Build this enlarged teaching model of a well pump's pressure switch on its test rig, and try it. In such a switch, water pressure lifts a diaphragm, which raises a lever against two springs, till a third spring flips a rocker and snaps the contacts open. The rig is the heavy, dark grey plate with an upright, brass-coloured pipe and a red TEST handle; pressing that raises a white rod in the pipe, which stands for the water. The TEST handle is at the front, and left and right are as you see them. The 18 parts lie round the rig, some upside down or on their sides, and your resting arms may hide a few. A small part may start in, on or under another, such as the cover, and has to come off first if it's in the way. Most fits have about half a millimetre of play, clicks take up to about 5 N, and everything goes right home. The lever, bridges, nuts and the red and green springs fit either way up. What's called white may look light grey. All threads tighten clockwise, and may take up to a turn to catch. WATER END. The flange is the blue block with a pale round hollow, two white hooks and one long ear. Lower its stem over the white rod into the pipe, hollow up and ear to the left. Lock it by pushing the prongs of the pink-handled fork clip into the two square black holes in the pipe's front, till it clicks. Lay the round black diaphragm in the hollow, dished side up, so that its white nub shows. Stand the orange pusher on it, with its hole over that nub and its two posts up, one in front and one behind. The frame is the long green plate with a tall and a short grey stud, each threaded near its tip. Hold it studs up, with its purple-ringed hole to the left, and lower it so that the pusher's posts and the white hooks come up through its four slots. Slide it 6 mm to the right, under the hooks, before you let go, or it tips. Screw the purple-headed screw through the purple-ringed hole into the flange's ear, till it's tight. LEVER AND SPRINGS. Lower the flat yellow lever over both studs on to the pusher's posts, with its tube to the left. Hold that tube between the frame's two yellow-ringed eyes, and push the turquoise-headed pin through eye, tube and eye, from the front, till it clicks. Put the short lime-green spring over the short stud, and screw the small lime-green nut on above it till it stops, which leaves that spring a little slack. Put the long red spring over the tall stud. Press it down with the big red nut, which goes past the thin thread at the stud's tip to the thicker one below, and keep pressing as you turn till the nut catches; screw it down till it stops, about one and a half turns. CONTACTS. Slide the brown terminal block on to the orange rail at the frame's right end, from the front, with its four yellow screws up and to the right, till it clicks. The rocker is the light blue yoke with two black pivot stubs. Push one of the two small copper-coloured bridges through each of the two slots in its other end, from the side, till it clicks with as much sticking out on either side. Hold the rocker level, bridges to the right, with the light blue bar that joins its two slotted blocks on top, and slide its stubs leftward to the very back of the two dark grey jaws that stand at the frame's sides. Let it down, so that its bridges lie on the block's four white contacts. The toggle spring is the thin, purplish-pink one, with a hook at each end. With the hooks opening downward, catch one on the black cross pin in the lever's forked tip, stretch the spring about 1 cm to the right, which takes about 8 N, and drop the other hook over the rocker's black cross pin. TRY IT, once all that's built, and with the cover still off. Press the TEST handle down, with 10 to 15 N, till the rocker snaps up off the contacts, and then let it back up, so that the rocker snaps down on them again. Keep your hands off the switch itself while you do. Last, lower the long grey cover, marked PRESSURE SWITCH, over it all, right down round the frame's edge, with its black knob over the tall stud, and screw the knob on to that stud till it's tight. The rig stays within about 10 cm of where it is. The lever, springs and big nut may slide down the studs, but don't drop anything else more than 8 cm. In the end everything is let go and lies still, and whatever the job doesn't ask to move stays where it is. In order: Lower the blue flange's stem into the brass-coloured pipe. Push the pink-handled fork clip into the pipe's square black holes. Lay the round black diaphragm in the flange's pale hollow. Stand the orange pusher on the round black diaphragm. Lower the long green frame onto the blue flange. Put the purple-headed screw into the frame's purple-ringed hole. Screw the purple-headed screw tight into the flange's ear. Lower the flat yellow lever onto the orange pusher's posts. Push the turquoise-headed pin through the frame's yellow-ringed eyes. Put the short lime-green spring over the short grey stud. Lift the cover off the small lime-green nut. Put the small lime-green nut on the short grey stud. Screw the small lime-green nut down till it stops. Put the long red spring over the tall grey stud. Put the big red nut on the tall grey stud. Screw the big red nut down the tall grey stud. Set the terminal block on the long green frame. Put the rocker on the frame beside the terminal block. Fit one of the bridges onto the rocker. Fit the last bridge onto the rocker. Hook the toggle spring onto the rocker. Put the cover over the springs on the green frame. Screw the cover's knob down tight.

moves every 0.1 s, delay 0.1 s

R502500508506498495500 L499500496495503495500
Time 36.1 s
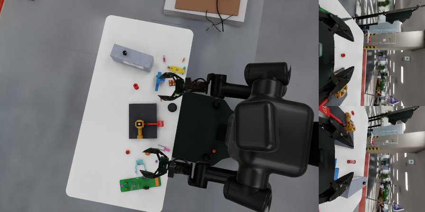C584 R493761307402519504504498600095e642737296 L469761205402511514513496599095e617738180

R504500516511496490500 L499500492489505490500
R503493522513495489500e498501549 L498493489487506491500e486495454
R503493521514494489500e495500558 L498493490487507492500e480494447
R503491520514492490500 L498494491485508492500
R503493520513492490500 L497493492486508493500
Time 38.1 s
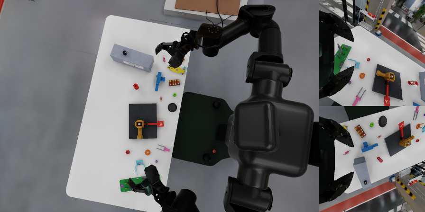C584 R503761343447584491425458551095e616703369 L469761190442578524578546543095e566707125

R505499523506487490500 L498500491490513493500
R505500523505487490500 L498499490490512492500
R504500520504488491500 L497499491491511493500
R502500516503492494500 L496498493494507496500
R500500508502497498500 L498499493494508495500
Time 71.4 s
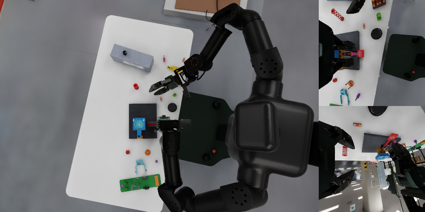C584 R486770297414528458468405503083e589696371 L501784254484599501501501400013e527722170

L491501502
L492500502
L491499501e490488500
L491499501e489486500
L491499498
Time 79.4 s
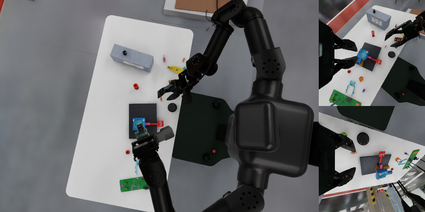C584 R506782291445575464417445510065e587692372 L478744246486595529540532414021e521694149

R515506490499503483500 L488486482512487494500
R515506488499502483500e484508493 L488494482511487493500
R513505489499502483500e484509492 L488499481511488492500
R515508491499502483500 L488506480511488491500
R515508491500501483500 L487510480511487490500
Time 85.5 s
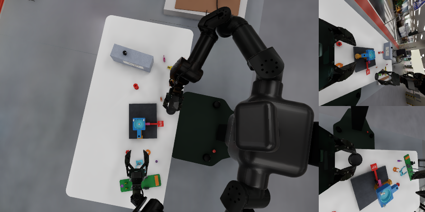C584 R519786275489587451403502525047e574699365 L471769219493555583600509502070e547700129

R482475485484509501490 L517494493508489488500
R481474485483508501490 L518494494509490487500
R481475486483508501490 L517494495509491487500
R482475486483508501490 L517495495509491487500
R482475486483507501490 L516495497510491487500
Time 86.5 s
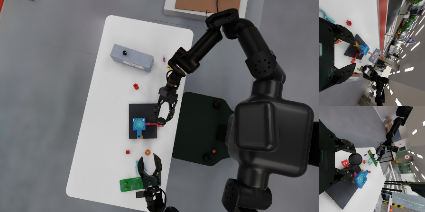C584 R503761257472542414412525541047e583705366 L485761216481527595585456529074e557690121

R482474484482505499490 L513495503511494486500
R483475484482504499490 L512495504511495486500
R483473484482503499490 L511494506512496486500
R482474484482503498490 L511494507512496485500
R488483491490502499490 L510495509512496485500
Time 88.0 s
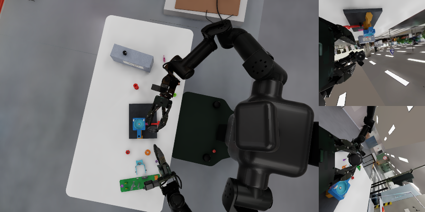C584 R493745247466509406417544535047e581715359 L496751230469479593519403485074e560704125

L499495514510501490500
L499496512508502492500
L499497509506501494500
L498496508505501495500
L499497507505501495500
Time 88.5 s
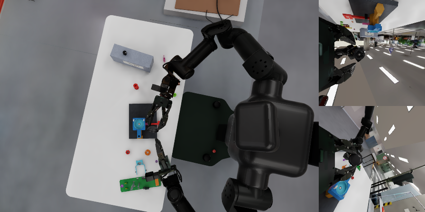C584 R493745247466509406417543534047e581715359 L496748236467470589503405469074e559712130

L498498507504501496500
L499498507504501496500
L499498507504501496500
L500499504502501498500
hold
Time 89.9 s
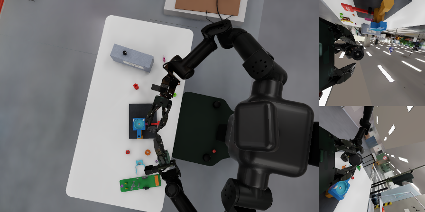C584 R493745247466509406417543534047e581715359 L494746242466466587495408462074e558717134

L497495510
L497494510
L497495508
L498496505
L498496505
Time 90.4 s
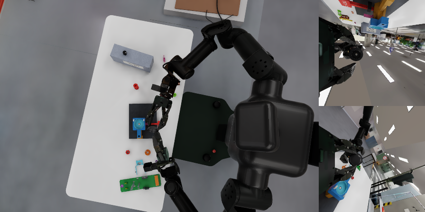C584 R493745247466509406417543534047e581715359 L493745246466465587495408462074e557718135

L498496507
L497495508
L498496505
L499497503
L500498502
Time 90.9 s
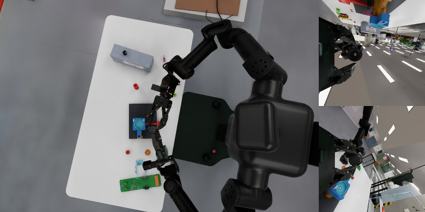C584 R493745247466509406417543534047e581715359 L492744249466465587495408461074e556719136

L500497501
L500498501
hold
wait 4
L500499500500500500460
L500500500500500500460
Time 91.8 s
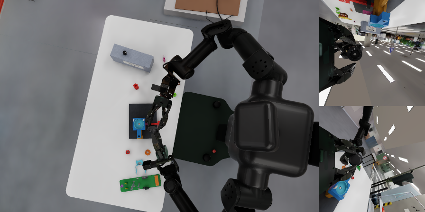C584 R493745247466509406417543534047e581715359 L492744249466465587495408461070e556719136

L500500500500500500460
L500500500500500500460
L500501500500500500460
L500501500500500500460
hold
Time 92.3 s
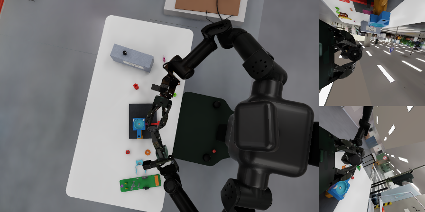C584 R493745247466509406417543534047e581715359 L492743249466465587495408461059e556719136

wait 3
R500500499500500500514
R500500499500500500510
R500500500500500500508
hold
hold
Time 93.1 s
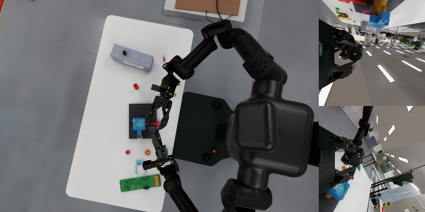C584 R493745247466509406417543534055e581715359 L492744249466465587495408461059e556720136

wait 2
R505500514
R511499528
R509500526
R505512520504504498500
R504523520507507497500
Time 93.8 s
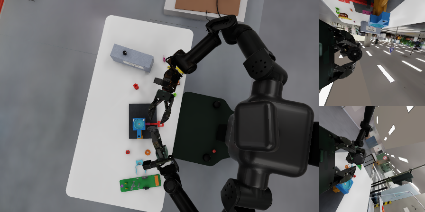C584 R496745256465510407417543536056e586711363 L492744249466465587495408461059e556720136

R506530522508508496500
R506519512505504498500
R506519512505504498500
R505525518507507497500
R507532522509508496500
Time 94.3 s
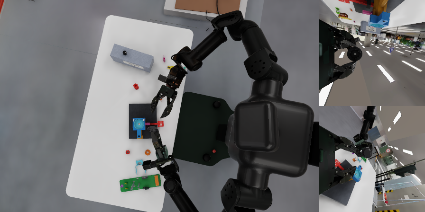C584 R497756265455522414424541551056e592708367 L492744249466465587495408461059e556720136

R506518511505505497500
R506518511505505497500
R506525518508507497500
R508531522509508496500
R506519512505504497500e509502500
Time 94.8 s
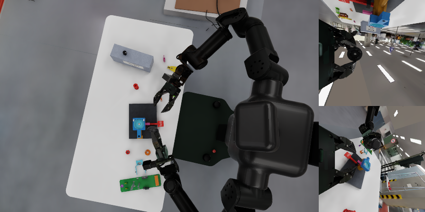C584 R499769275445536425434536565056e597705369 L492744249466465587495408461059e556719136

R506520511505504497500e509503499 L498501500495499503490
R503523518507508498500 L497503501491498506490
R507529521508508497500 L496503500491498508490
R506519512505504498500 L499503500495499505490
R503508503 L497504500492499506490
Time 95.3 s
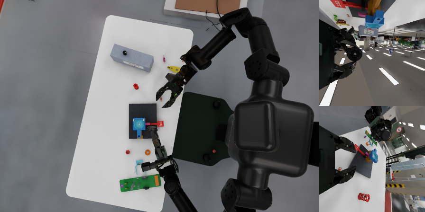C584 R501780283439547436443531576056e601706369 L491745250466472590503404471059e556717134

R501502501 L495507501486499509490
R501502501 L493504501485499511490
R501502501 L493503501486500512490
R501502501 L494504501486501512490
R501502501 L493504501485501512490
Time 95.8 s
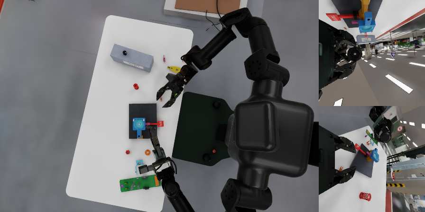C584 R501781283439547436443530577056e601706369 L488749251469489594520402496059e555712131

L493503502486502512490
L493503502486502512490
L492504501486503511490
L493503501486504511490
L492503501486504512490
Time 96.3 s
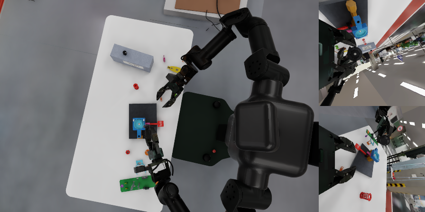C584 R501781284439548436444530577056e601706369 L486753252474510596540410520059e552708130

L493503502486505512490
L492504501486505512490
L492503501486506512490e493500504
L493504502486507511490e491501505
L491501503488507511490
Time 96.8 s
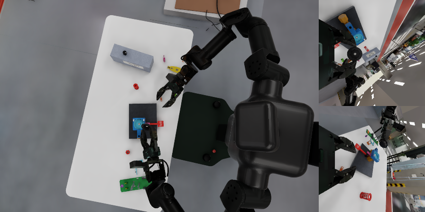C584 R501781284439548436444530577056e601706369 L483757252479532593559429538059e548706131

L492503502488507511490
L493505501487508510490
L493505502487509510490
L490504502487509510490
L491505502488509509490
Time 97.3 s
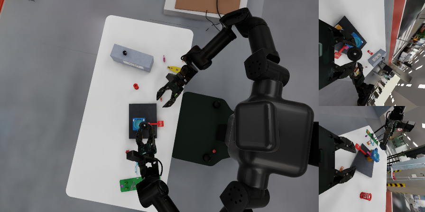C584 R501781284439548436444530577056e601706369 L480760253486550585577452541059e540705135

L491504502488510510490
L493506501488511509490
L492505502488511508490
L492505502489512508490
L493504503489513508490
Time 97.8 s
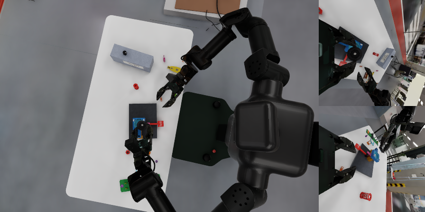C584 R501781284439548436444530577056e601706369 L476763254492567574591474533059e531704143

L493506501489512507490
L493505502489513507490
L493507500489514507490
L493506502490514506490
L493507501490514506490
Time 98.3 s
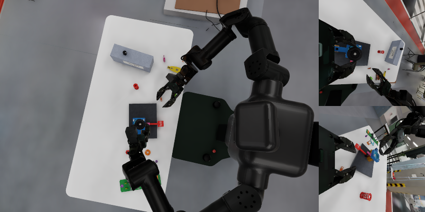C584 R501781284439548436444530577056e601706369 L473766255500580560599491512059e521699152

L493507501490514506490
L495509499493508503490
L497509499497503501490
L498509498
L499508499
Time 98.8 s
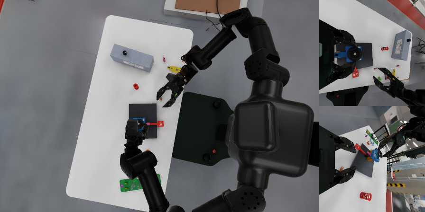C584 R501781284439548436444530577056e601706369 L471770255503586550600498496059e516696158

L499509499499501500490
L500510498
L501506498
L500504498
L499502498
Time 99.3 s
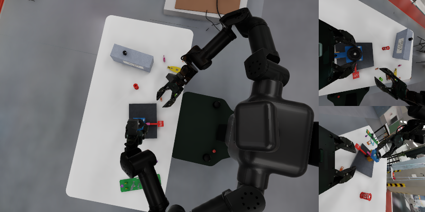C584 R501781284439548436444530577056e601706369 L471773255504587550600499495059e516697159

L500502498
L500502499
L500502499
L500502499
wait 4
L500501499499500500490
L501501499498500500490
L500502500
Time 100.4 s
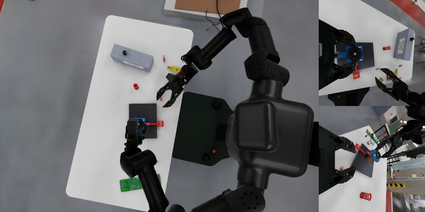C584 R501781284439548436444530577056e601706369 L471774255504587549600498495059e516697159

L499503501
L500506500
L500507499
L500505499
L500502499
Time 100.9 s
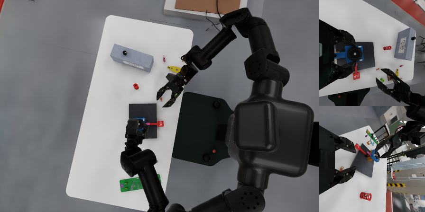C584 R501781284439548436444530577056e601706369 L471775255504587548600498495059e516698160

hold
hold
L500501500500500500514
L500501500500500500508
L500501500499500500506
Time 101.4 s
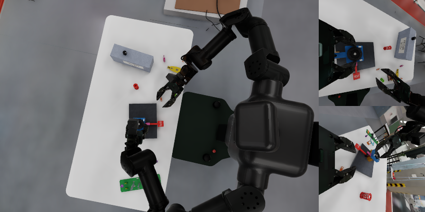C584 R501781284439548436444530577056e601706369 L471776255504587548600498495062e516698160

hold
hold
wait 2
L499486491500502501500
L499473483499503501500
L501475475497509502500
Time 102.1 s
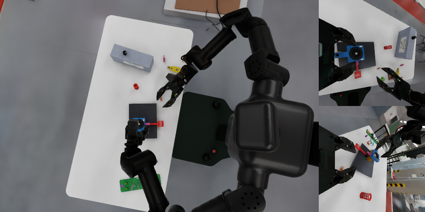C584 R501781284439548436444530577056e601706369 L471773252505588547600498493066e516696158

L507485471496516503500
L509495465496515503500
L509498464496513502500
L509500466496512501500
L509503467497511501500
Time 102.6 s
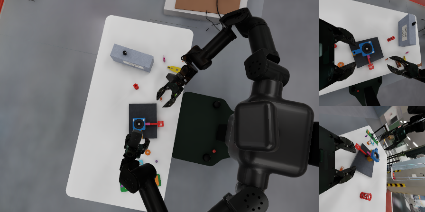C584 R501781284439548436444530577056e601706369 L474767236511591540595501469066e520688148

L509507466497510501500
L509508465497511501500
L506505479499507500500
L504511479498506500500e508506492
L507518474498510500500
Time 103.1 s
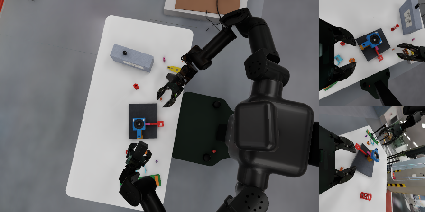C584 R501781284439548436444530577056e601706369 L478770221516593533588502453066e526686140

L508520472498509499500
L505513480498505499500
L505515488499505499500
L504517490499506500500
L504518491498504500500
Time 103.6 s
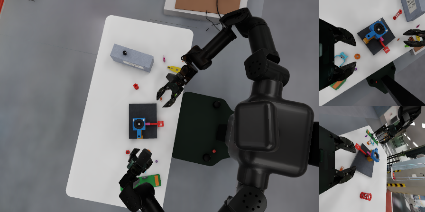C584 R501781284439548436444530577056e601706369 L480777212520594529580501441066e528689138

L503514495499503499500
L503511496500503499500
L502509495499503500500
L502508496
L502508498500502499500
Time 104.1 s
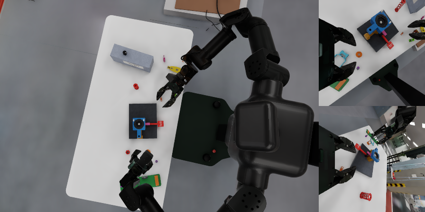C584 R501781284439548436444530577056e601706369 L481783209521594526577500436066e528690139

L502508497500502499500
L502508496499502500500
L502506498
L502503500
L501501501
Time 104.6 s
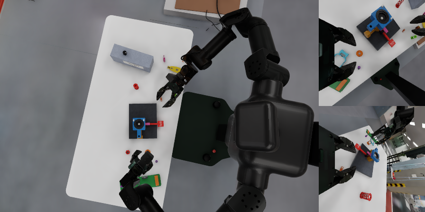C584 R501781284439548436444530577056e601706369 L481785207522594525575500434066e528691140

hold
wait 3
L502507502500500500482
L503512504501500500482
L504513503500500499486
L503510502500500499494
